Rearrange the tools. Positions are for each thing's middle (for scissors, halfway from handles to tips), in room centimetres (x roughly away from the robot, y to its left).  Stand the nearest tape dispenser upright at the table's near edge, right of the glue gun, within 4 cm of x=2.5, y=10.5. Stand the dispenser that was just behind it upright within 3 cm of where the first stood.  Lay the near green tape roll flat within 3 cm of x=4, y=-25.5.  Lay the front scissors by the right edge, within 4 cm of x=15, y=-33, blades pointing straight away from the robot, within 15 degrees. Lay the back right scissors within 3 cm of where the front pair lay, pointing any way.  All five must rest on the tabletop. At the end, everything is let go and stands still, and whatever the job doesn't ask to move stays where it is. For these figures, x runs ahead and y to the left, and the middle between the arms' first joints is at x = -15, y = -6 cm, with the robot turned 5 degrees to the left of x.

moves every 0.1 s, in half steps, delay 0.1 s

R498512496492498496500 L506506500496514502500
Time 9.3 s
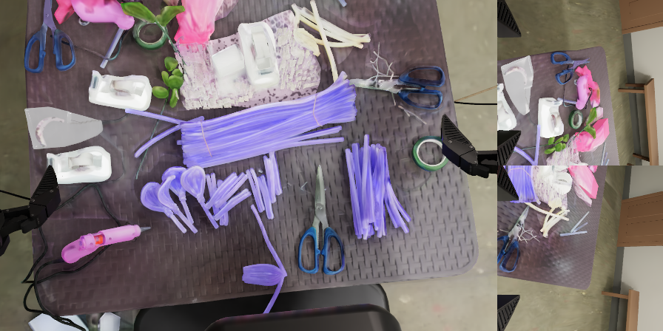C579 R579721320466554577591501540108e591713194 L417730300516559579598498482108e429712173

R498524492482496493500 L512512501490526503500
R496526492479494489500 L512516501488532503500
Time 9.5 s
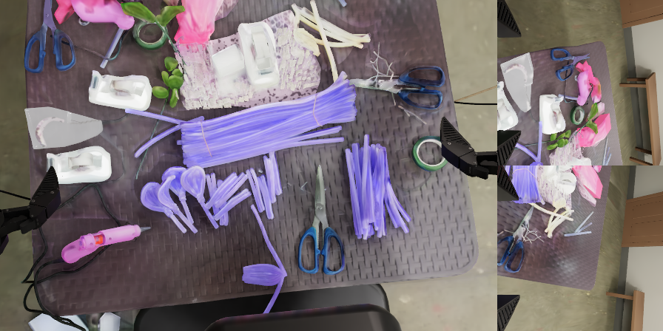C579 R580724319466558574591501541108e593712196 L418730300520561577597498476108e425710174

R494524492479494489500 L514516501488534503500
R494526492481492489478 L512518501488534505470
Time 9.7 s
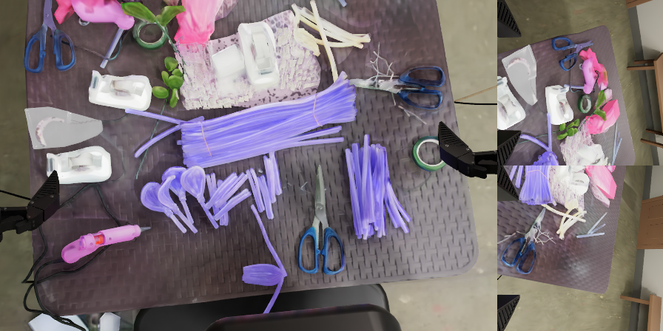C579 R579728317467567566590502543108e600712202 L420732300530565570592498462108e415707176

R494526494481492489478 L512518501488534507470
R496530492479494487481 L512518501490534507474
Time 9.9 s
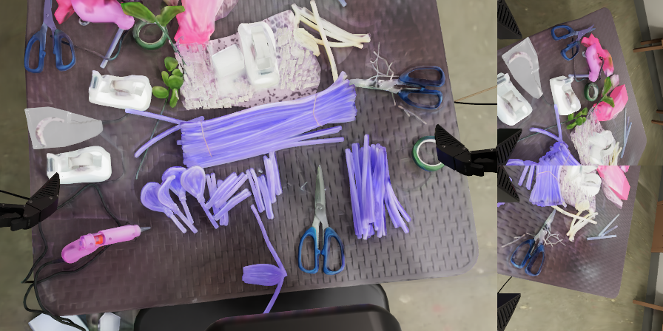C579 R579730316468572562590501544100e603711206 L421733300535568565588498453098e410704178

R496528492483490489491 L514516503490534507487
R498518492482498491500e602430546 L506512500494520504500
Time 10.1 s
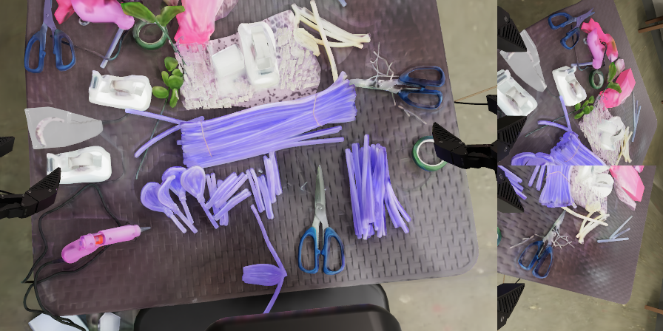C579 R578733316469576557588500548086e608709209 L423735300541571557582498443080e403700181

R504518492481502489500e613414563 L506510502494520506500
R507518488477502487500e610406580 L512516499492530508500
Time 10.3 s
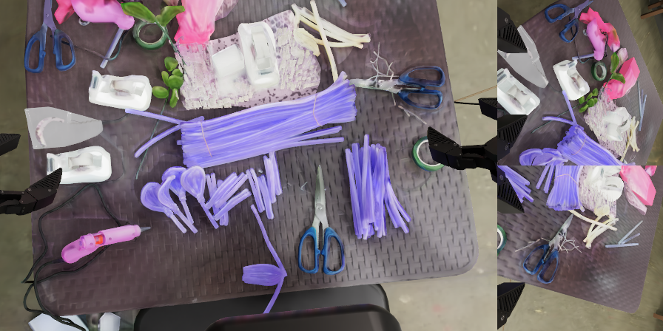C579 R577737315470580552587501549086e615704213 L424736300545573551576498435079e398696185

R507518486471498482500e601404596 L512514503491536510500
R509520482467496480500e586406605 L510518501491534510500
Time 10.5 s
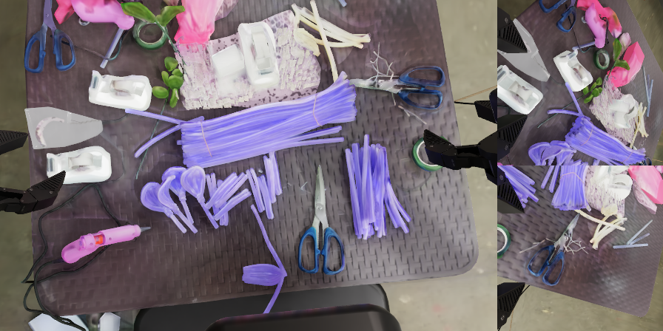C579 R577739314471582549587501550086e620700216 L425737300548575545569499428079e395693188

R511524481467496480500e572406606 L510518501491534512500
R513530483467496478500e558404602 L512518501491534512500
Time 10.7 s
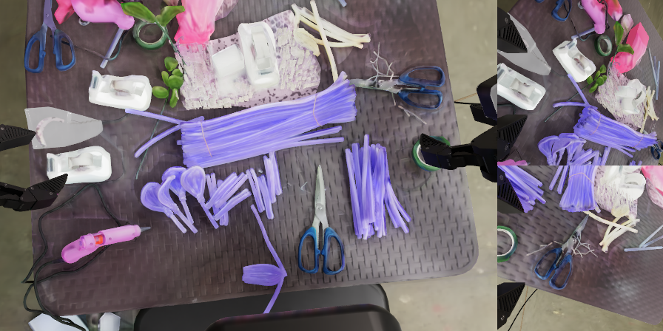C579 R576741313474587541586501551086e626694224 L426739300550578537560499420079e390689193

R513534487471494480500e543410591 L512516501493534512500
R509534490475494483500 L512516501495534512500
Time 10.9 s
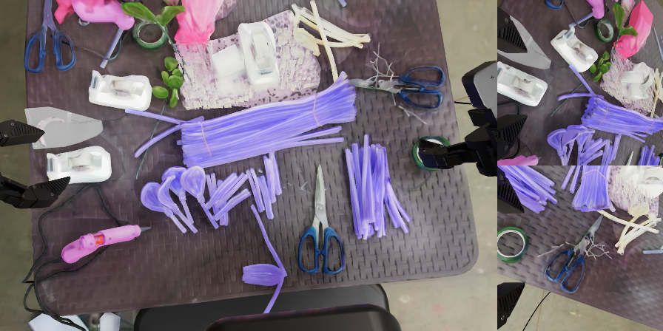C579 R577744311480593531585501552086e631685233 L428740300551581528550499413079e387685198

R503532490479494485500 L510518501495534514500
R498530492479494485500 L510516503495534514500
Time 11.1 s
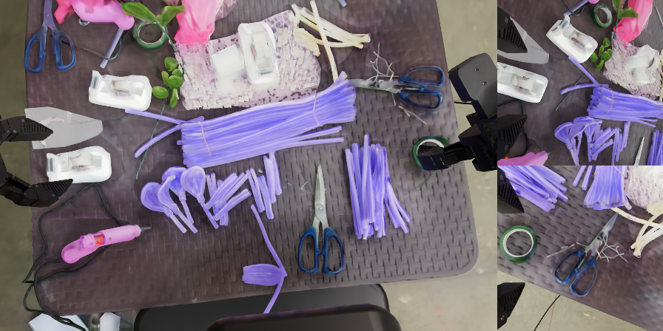C579 R578748310485596523584501554086e633680240 L429742300551584521539499408079e384682203

R498526492481494487500e486474563 L510514503497532512500
R498520498485494489500e489476553 L510512503497526510500
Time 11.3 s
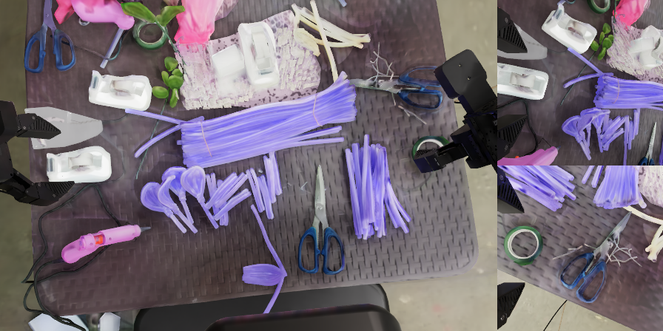C579 R577752308490599513583501556086e631677248 L430744300548587512525500403079e384680209

R502516498489496489500 L508510502498520508500
R498510500494498494500 L506504502500512504500
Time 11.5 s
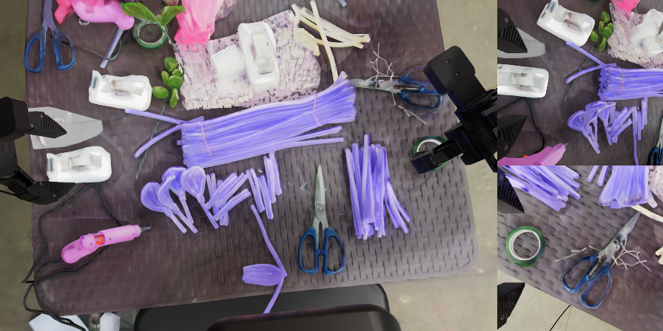C579 R578753308493599510582500557086e630676251 L431745299546588508519499402079e384680212

R496508498494498496500 L504502502500510502500
R498510496492498496500e495482524 L504504500500512504500
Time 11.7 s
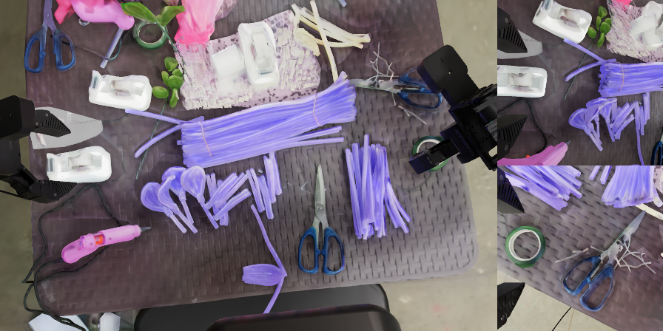C579 R577754308495600508582500557086e629676254 L431745300546589506515499401079e384681214

R496512496492496496500e494478528 L506506502500514504500
R504510500494496492500 L506506502500514504500
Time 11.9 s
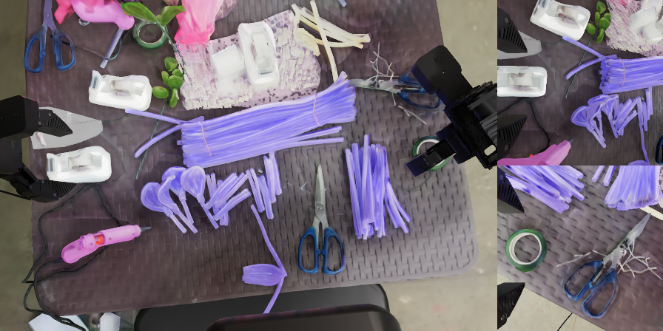C579 R577755307496600504581501558086e628675256 L432746300544589504510499401079e385682215

R502512498492498494500 L506506502500514506500
R496508498494498498500 L504504500500508504500
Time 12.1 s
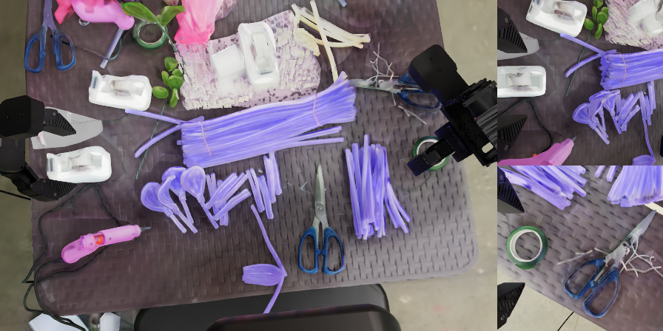C579 R577756307499600502581499559086e627674258 L432746300543590502505499400079e385683217

Re501486510
Re504484506
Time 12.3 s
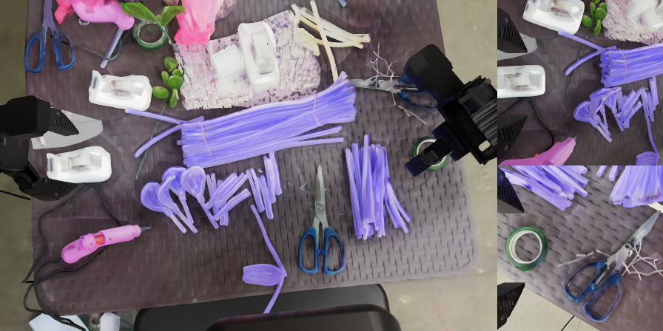C579 R577757306499600500581500559086e626674259 L433747300542591501503499400079e386683218

R504498502
hold
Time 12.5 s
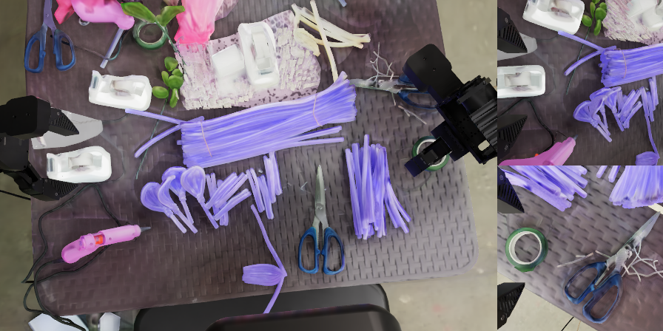C579 R577757306500600500580500559086e627673260 L433747300542591501503499400079e386683218

hold
hold
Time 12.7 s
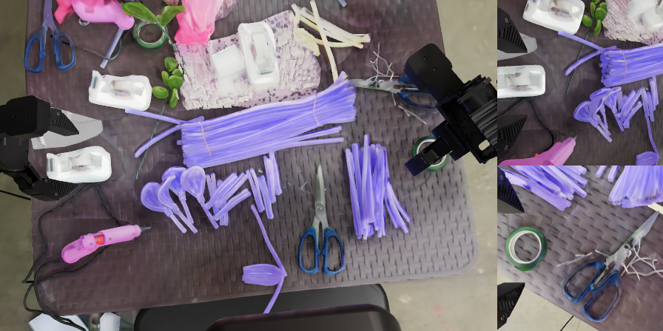C579 R577757307500600501580500559086e627673260 L433747300542591501503499400079e386683218

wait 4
R500508502 L500514502
R498516502 L500530502
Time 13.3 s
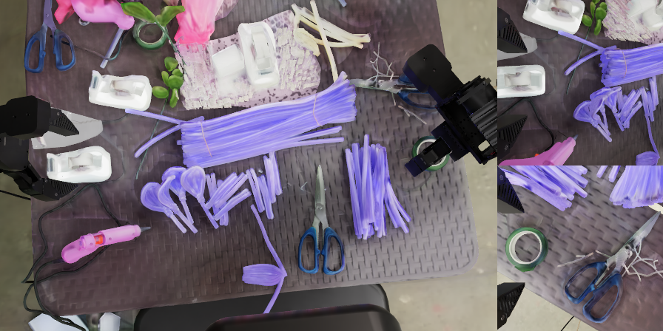C579 R577757306500600501580500560086e627673260 L433747300542591501503500400079e386684218

R496524502 L500544502
R496530502e498496506 L500550502500498500500
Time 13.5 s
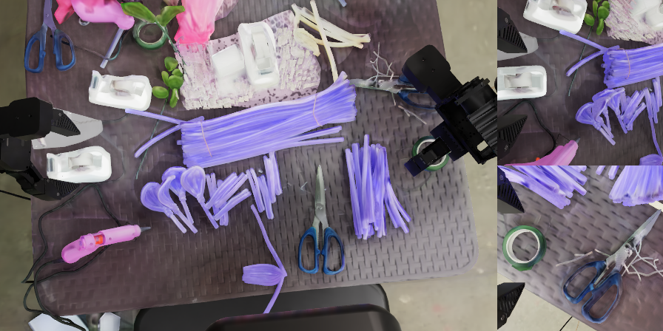C579 R577759307500600501580499560086e626673260 L432750300542591501503500400079e387685218

R496524500e500490506 L500544500
R502516502 L500534498
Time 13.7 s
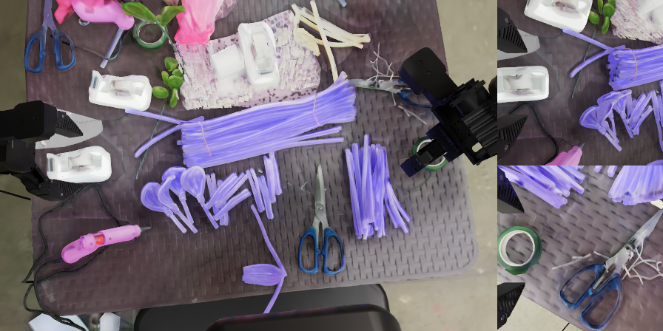C579 R576762307499600500580500559086e626673260 L432755301542591502504500400079e388687218

R500508502500500500460 L500518498500498500460
R498504500500500500460 L502508498500500500460
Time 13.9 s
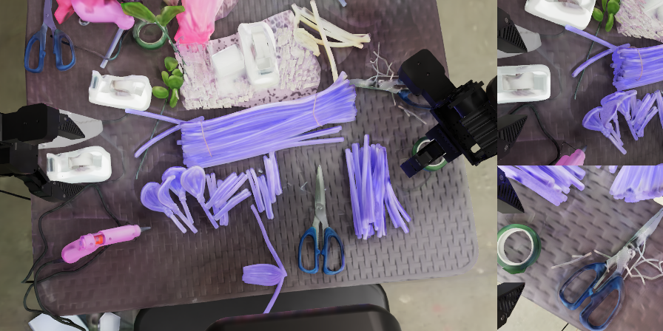C579 R577763307500600501580500560083e626673261 L432758301542591502504500400075e388688218

R498502498500500500460 L500502498500500500460
R498502498500500500460e502490504 L500500500500500500460
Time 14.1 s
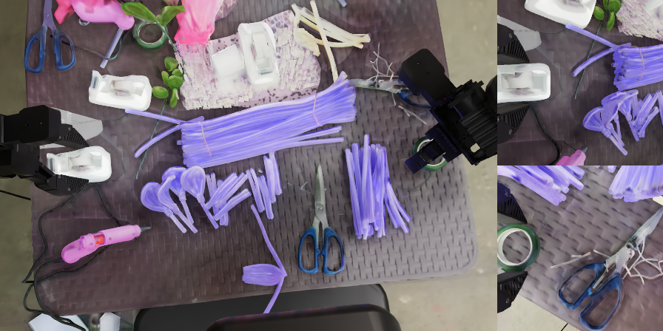C579 R577763307500600501580500560059e626673261 L433758300542591502504500400050e388688218

R500502498500500500460e502490504 L500502500498500500460
R500502498498500500460 L500500500500500500460
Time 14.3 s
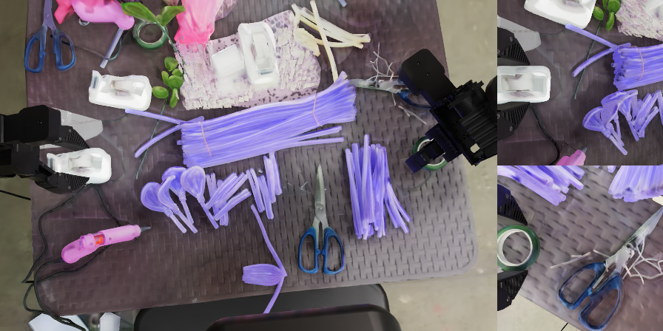C579 R577763307500600501580500559058e626672261 L433758301542591502504500400047e388688218

R500486498498500500460 L500474500500500500460
R500470498 L500448500
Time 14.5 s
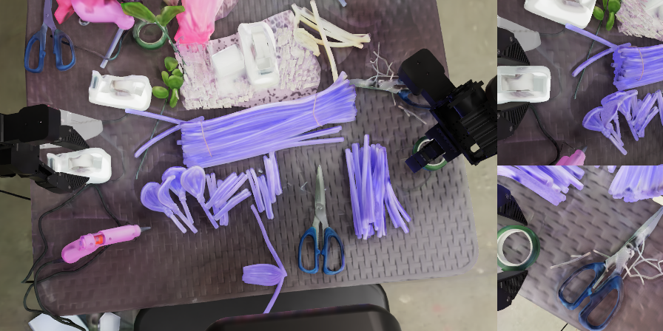C579 R577763307500600500580500559058e626672261 L433758300542591501504500400047e388688218

R500452504 L500420504
R502440504 L500410504
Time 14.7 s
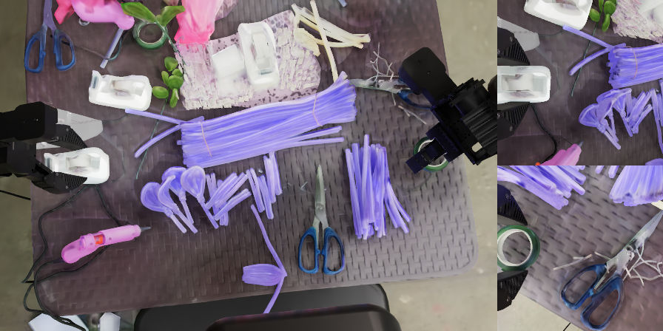C579 R576760306500600500581501559058e627671261 L433752300542591501504499400047e387686218

R502460504e510470505 L500442506
R504486506e506480502 L500478506
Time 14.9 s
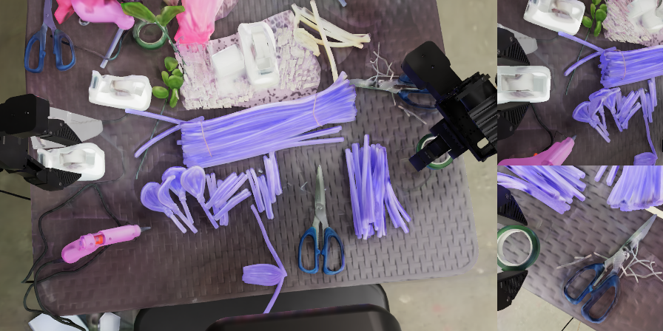C579 R576755307500600500580501559058e627668262 L433745300542591501504499400047e386683218

R502498502 L500496500
hold
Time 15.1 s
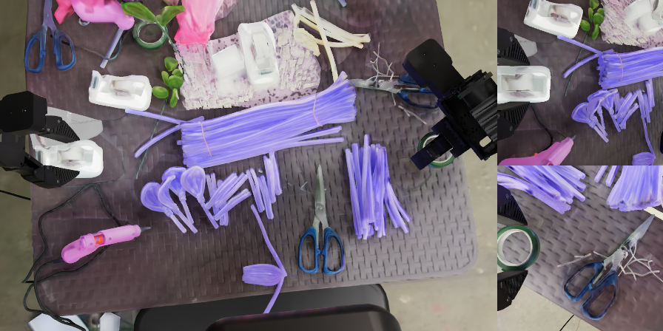C579 R576754307500600500580500560058e628667262 L432743300542591502504500400047e386683218

hold
hold
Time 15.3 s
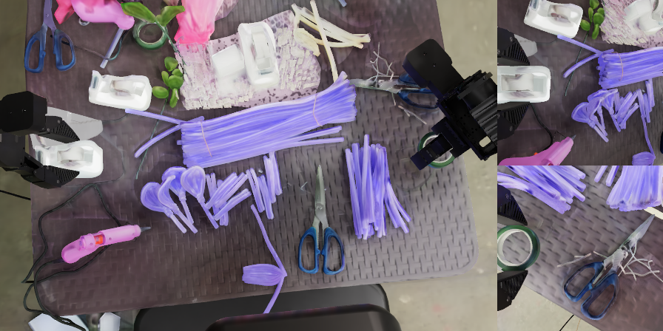C579 R576754307500600500580500560058e628667262 L432743300542591501504500400047e386683218

hold
hold
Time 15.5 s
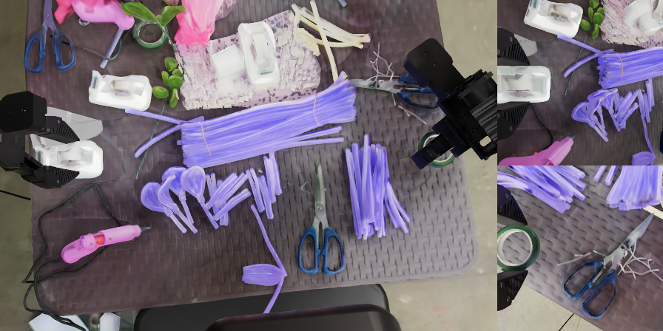C579 R577754307500600500580500559058e628666262 L432743300542591501504500400047e385683218

hold
hold
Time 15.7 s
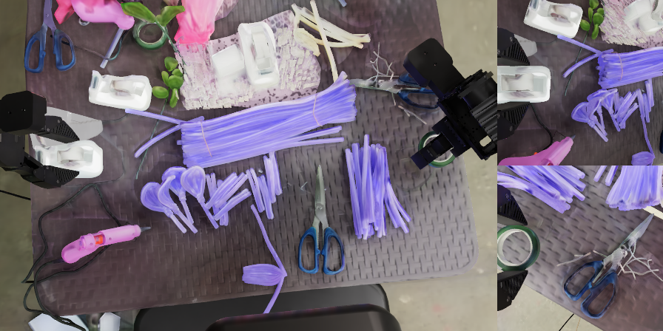C579 R577754307500600500580500559058e628666262 L432743300542591501504500400047e385683218

hold
R493498482500504500490 L527498490500498500490
R486498463500508500490 L551496477500496500490
R485502449500510500490 L568496468500496500490
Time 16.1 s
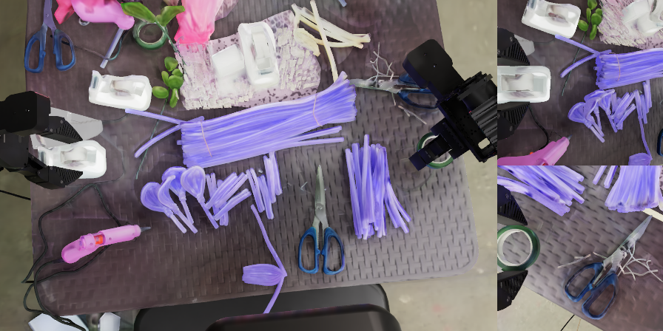C579 R575753304499600501582500557058e629666260 L437742299542591502506500400047e386683217

R485504445500510498490 L566498468
R483502445498510498490 L568498470500496500490
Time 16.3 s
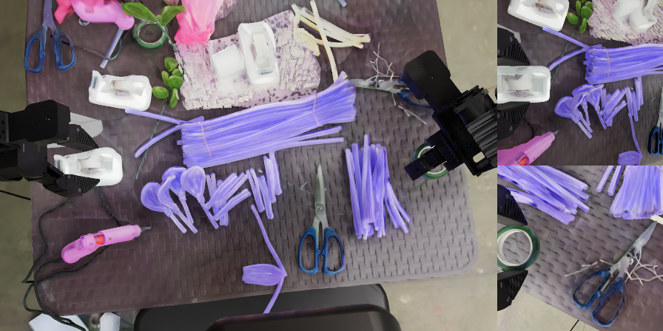C579 R573753301500600501584500554058e630665259 L442742296542591503508500400047e386684216

R481502445498508500490 L568498468
R483502447498508500490 L570498466500496498490
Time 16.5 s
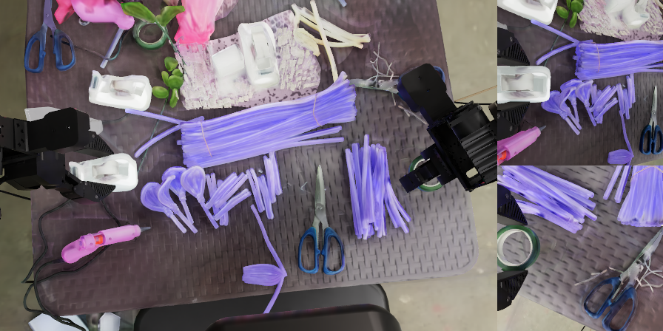C579 R571753296500600501586499551058e632665257 L448742294542591504510499400047e386685216

R485502445498510500490 L570498468
R483502447498510500490 L566500460500496500490
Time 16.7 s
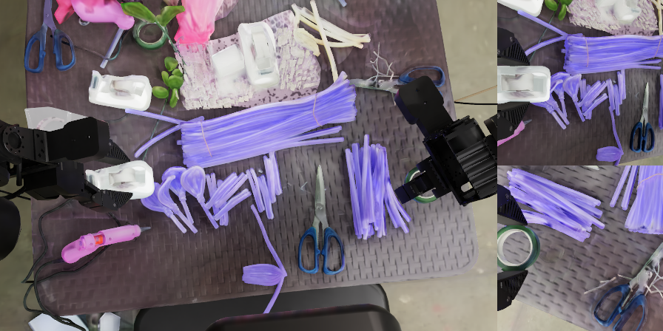C579 R570753291500600501588500548058e633664255 L455741291542591504511499401047e387687216

R485500445498510500490 L563498458
R483500445498508500490 L549498445500496500490
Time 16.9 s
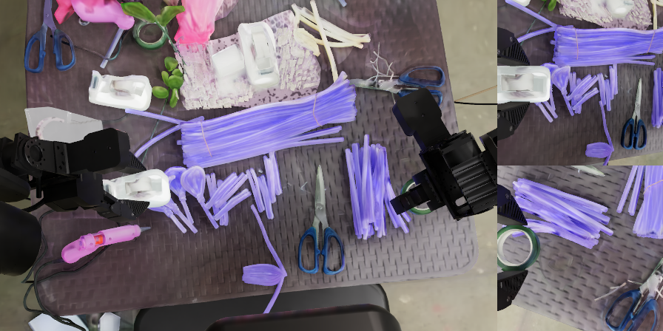C579 R568752286500600501590500544058e634663253 L461741287542591505513500401047e389689216

R483502445498508498490 L538500436500494500490
R481502445498510500490 L524500429500494500490
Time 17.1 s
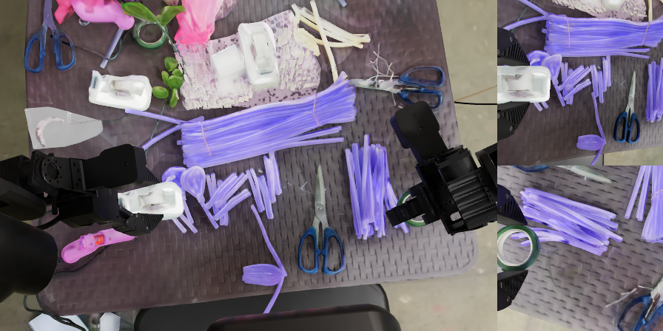C579 R566752282500600501591500541058e635663251 L466741282542591506515500401047e389690214

R481500445498510500490 L516500427500496500490
R485500447500508500490 L512502425500494500490
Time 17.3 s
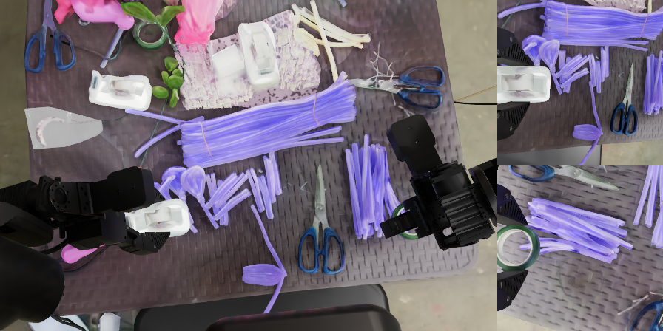C579 R564752275500600501593500536058e636663249 L468741273541591508518500402047e389690208

R483502447500508500490 L512502425500494500490
R485510447498510500490 L510516428500496500490
